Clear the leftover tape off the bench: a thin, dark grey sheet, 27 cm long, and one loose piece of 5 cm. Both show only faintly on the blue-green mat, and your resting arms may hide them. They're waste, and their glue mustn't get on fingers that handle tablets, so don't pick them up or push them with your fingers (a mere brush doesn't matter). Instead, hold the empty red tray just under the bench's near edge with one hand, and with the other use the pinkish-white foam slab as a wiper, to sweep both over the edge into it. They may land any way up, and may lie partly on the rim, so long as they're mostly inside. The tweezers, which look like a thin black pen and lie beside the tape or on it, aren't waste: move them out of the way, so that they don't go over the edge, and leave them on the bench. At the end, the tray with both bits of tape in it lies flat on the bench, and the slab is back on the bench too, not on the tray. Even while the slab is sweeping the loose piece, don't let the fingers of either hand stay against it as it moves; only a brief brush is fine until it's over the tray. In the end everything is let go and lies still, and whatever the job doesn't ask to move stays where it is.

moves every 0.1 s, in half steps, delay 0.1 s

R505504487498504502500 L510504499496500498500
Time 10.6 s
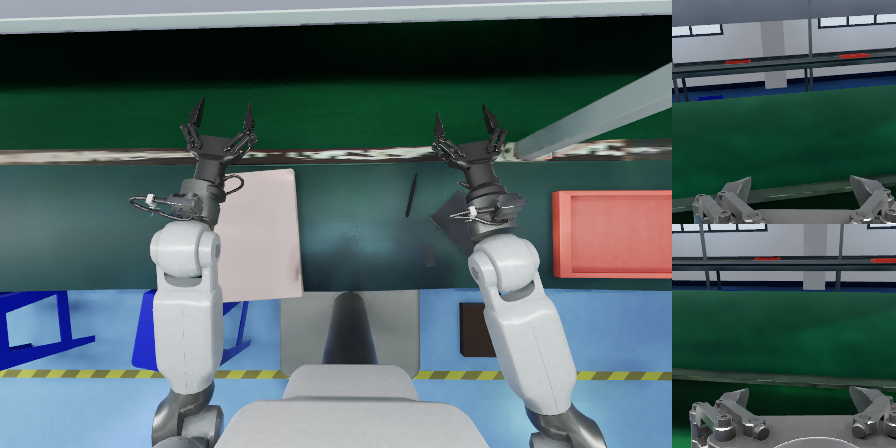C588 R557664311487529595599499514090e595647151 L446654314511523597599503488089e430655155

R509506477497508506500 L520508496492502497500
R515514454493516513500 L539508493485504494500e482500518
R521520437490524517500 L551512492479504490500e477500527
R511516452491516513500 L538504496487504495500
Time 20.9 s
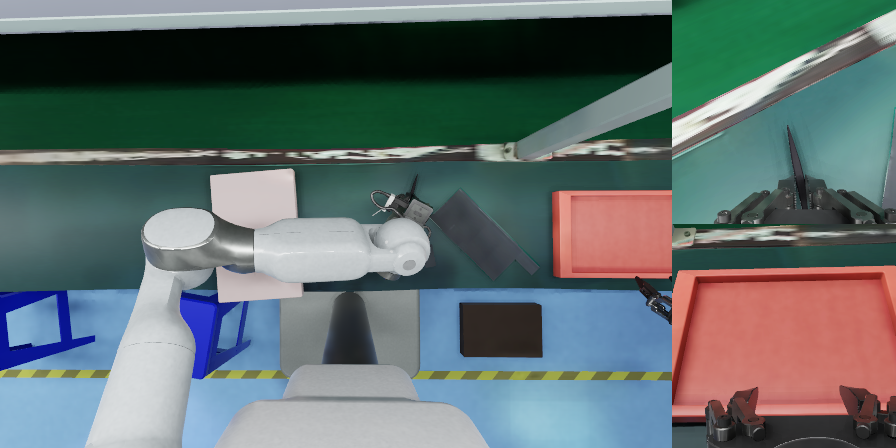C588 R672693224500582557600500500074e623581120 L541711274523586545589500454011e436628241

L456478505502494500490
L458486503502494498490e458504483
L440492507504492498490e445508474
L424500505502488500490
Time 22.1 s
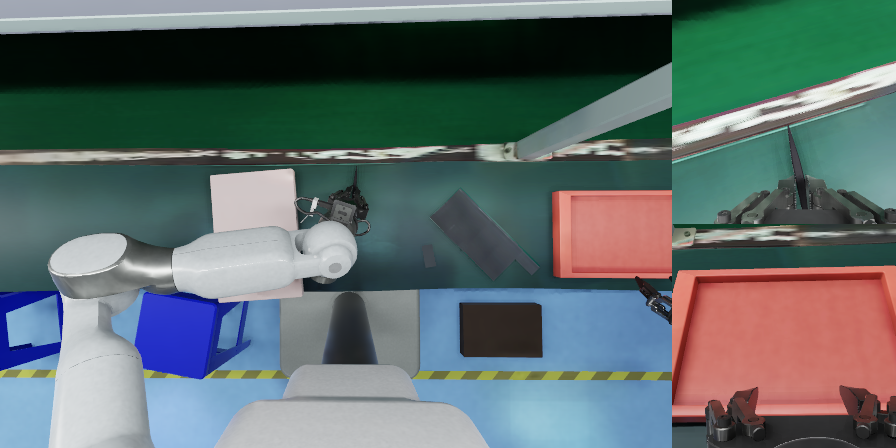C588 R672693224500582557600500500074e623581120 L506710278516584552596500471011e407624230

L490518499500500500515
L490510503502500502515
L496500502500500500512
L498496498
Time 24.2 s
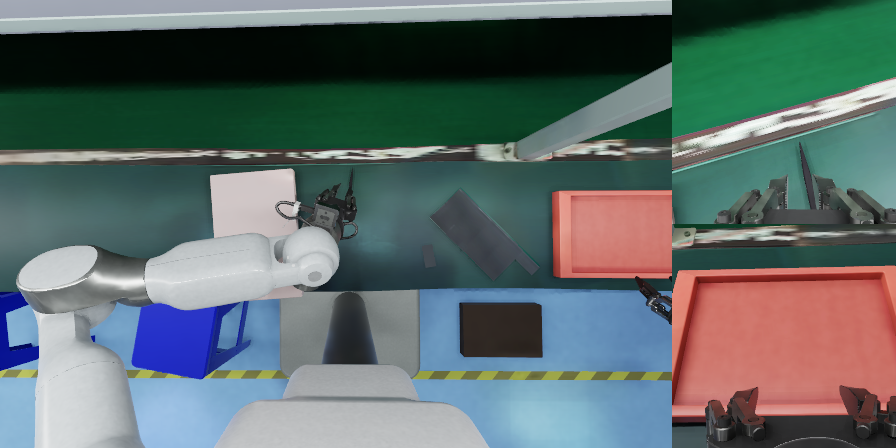C588 R672693224500582557600500500074e623581120 L500702278520580557596497472024e397621225

L455496459508502485500
L457492463508500485500
L455484463516502478500
L445496458512500481500e438464419
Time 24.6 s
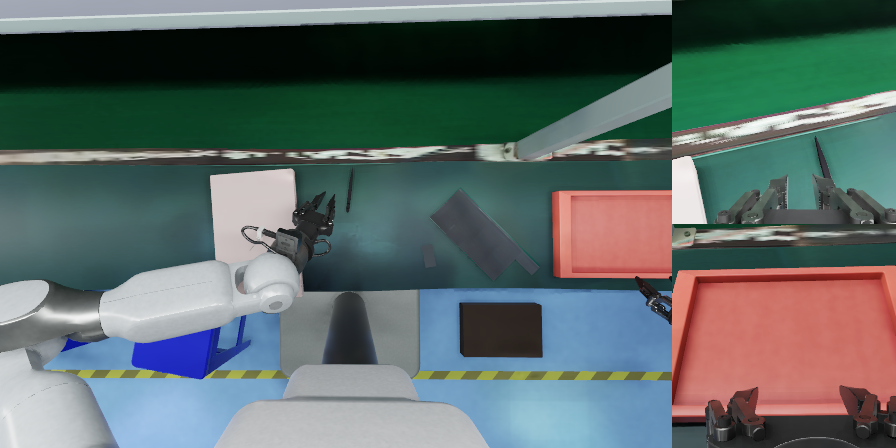C588 R672693224500582557600500500074e623581120 L490698272531570565594486470024e383615212

L449494458512500481500e449462421
L445488462516500478500
L445494462512502482500
L448500454511500489500
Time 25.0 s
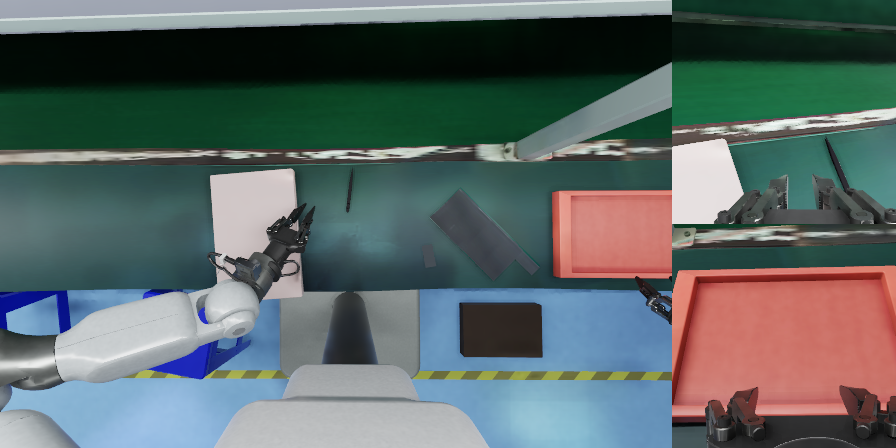C588 R672693224500582557600500500074e623581120 L479695265541556572591475467024e372606196

L448498450515496490500
L458502449511498493500
L465508442510496503500
L470506435513492511500
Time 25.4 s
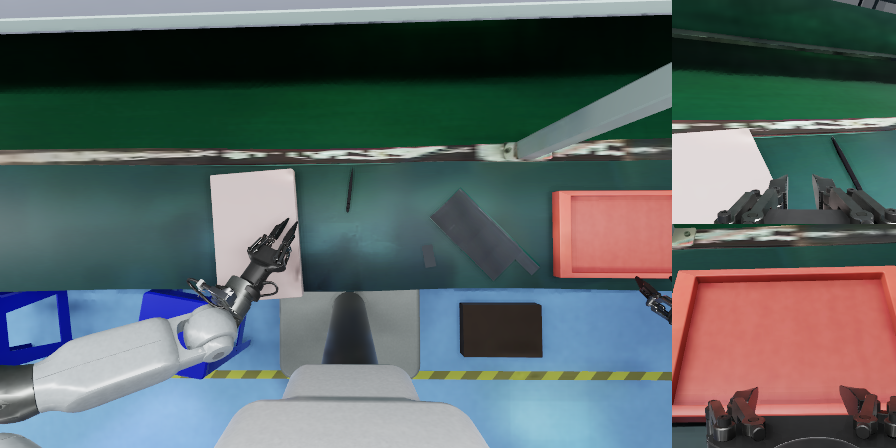C588 R672693224500582557600500500074e623581120 L469693256542546578590474466024e368601188

L475512422511492511500
L490506451505496505500e501514472
L490510451505494507500e504518469
L481500444514490513500
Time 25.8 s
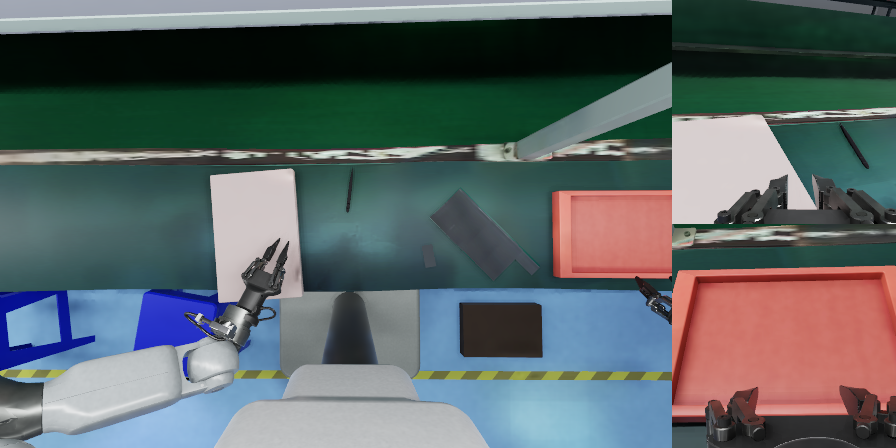C588 R672693224500582557600500500074e623581120 L464694245535542584594483469024e368603184

L481512422510490515500
L488512447505494509500
L490512447505496509500
L483504438512492515500
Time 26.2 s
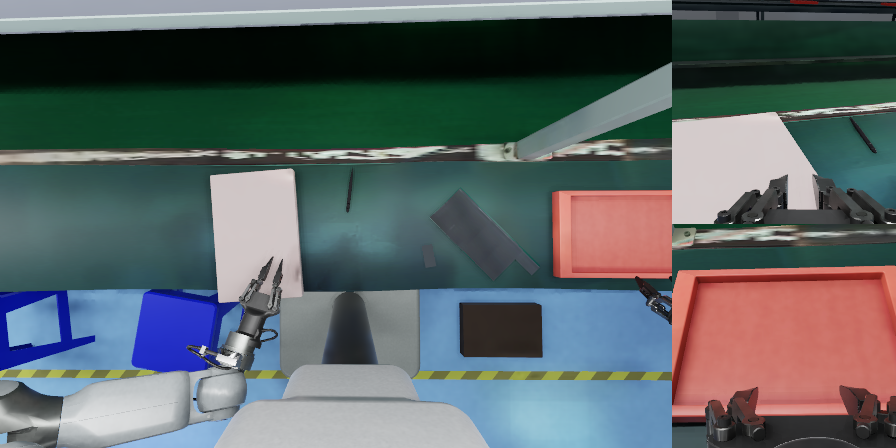C588 R672693224500582557600500500074e623581120 L460694234526537589597494475024e370609178

L481512422512490517500e518538444
L490512445507494509500e512522446
L482512448505494511500
L479504440512492515500
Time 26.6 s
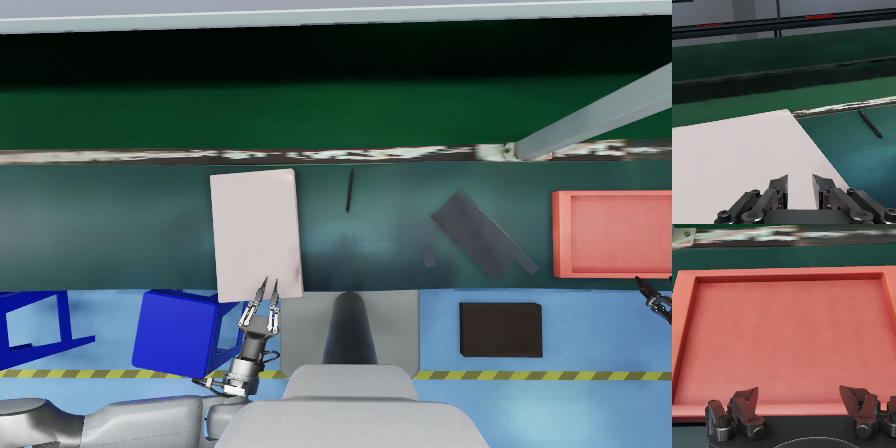C588 R672693224500582557600500500074e623581120 L457695222517532593598505480024e373615170

L481510424512490515500e525526423
L488512447507494511500e519510425
L480512448506492513500
L477506442512490519500
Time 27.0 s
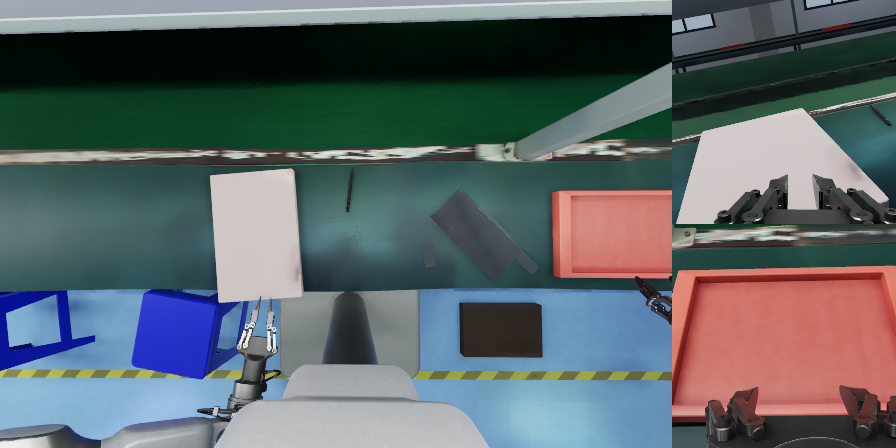C588 R672693224500582557600500500074e623581120 L454695212510526596598514486024e377618159

L476512432510490519500e544488374
L470516449505492526506
L470516463504492534506
R504500502 L476512483502494536509e535490434
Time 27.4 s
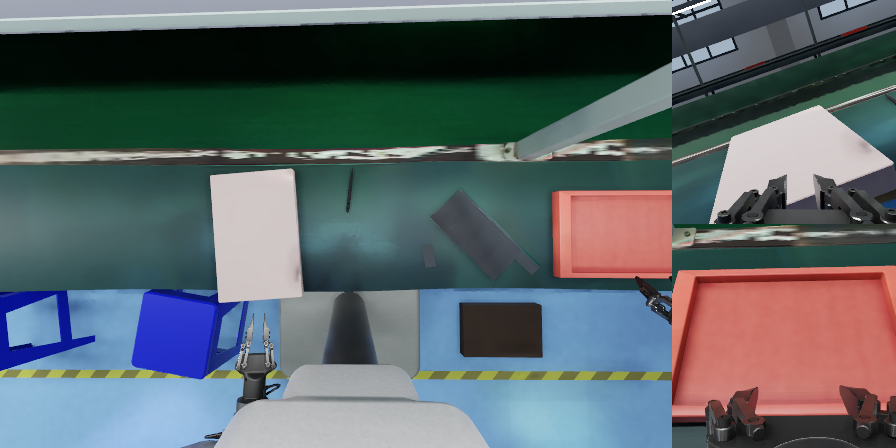C588 R672693224500582557600500500074e623581120 L450696202501519598595530493025e384617138

R508500501 L477514493496496539506
R521502504500500500495 L478512501496496539509
R531502506500500500495 L482512500498496536506e531494456
R543504509500500500494 L482512500498496536509e538492447
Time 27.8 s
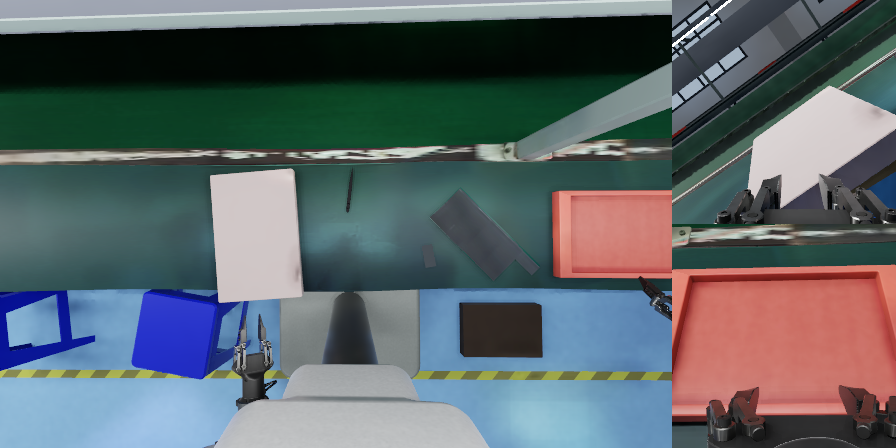C588 R675694224500582557600500500071e624582121 L445698201492517598581558497037e390616129

R550504510 L475514497496496537507
R554504510500500500495 L478514501496498537509
R552504512 L482514500496498539507e543498457
R554504512500500498494 L482512500498496538509e555498449
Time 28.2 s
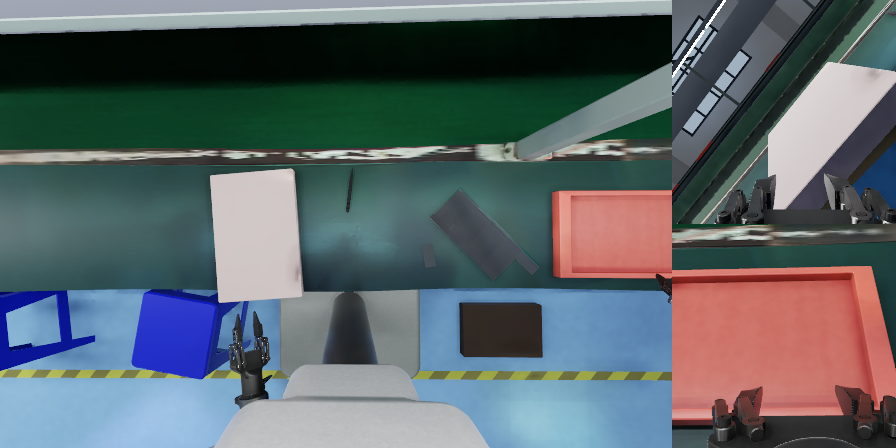C588 R685695225500582557600500501065e628583127 L440700201485516598562578497047e396616121

R554504512 L475514497496494537507
R552504512502500500495 L478514501496496537509
R552504512 L482514500496498537506e551506468
R552508510500500500495 L482512502498498536509e558504463
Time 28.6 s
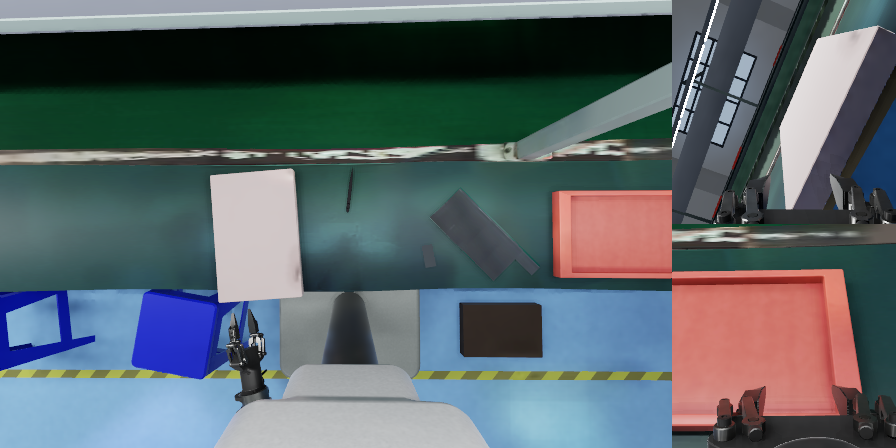C588 R696696226500582558600499501060e632585135 L437702202479512597538592497057e405617115

R546508511 L475514495496494533507
R531506508 L483512496497496523500
R523508507 L492510499498500518506e540502479
R519510504 L494508501498500516506e547500474
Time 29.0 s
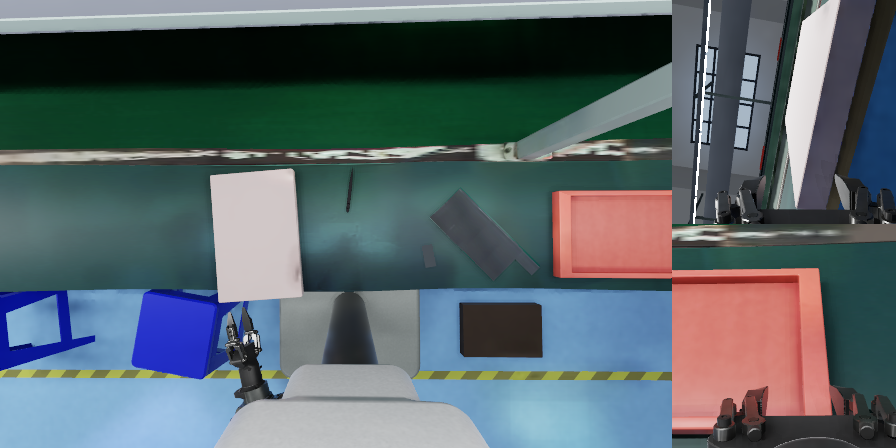C588 R703697228500582557600499501056e636587143 L433704203475508597518598497065e413618110

R519510504 L487510493498496514500
R515508504 L491506495497498512500
R513506505 L494506499499500510500
R511506505 L496506500499500510500e540500483
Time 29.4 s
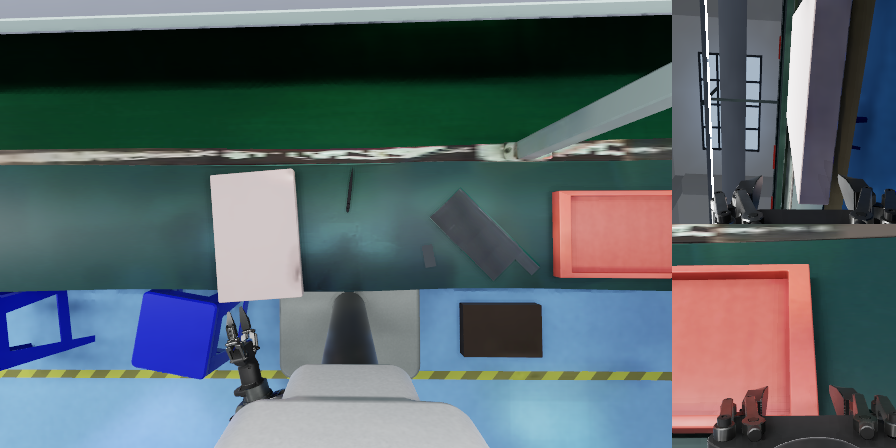C588 R707699228500582557600499501056e637589147 L431705203473506596509600496070e419619107

R510508503 L496506498499498512500e548500480
R508508503 L491506493497496508500
R504504504 L496504496
R500500504 L500504498e509498495
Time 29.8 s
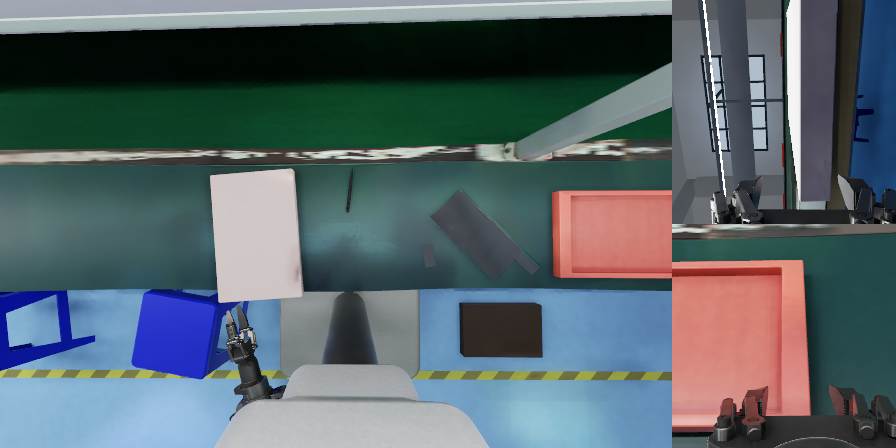C588 R709701228500582557600499501056e637591149 L430705203472505596502600496070e424619106

Le509498495
L502502496
L502502496
hold
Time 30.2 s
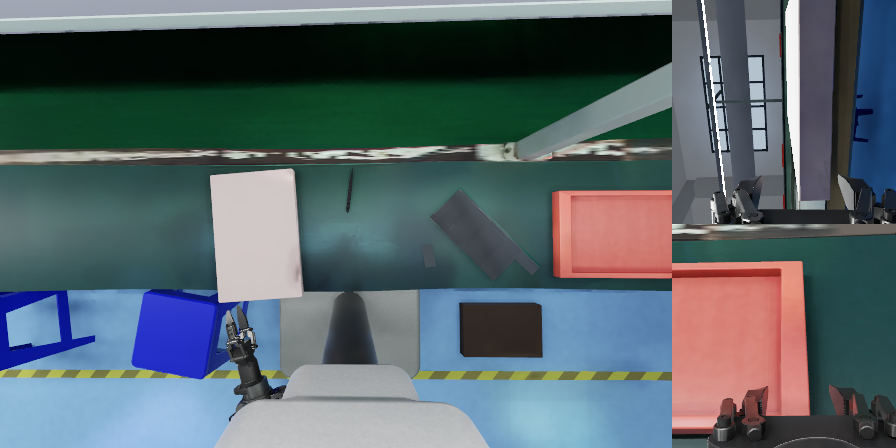C588 R709701228500582557600499501056e637591150 L430705203472505596502600495070e425619105

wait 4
R500506502 L501504506
R500512504 L501506510502500502500
R500510504 L501504512
R501510506500500500494 L499506512504500502494
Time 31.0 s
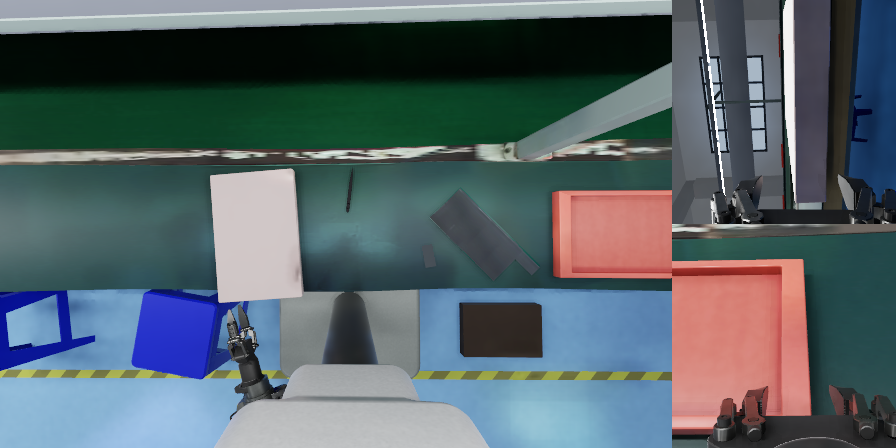C588 R709702228500582558600499501056e637592150 L431706204472505596501600495070e426620106

R501512506500500500494 L499506512504500502494e522512501
R500510504 L499504512e524510499
R500510504 L497506510502500500495
R502512504 L499506512
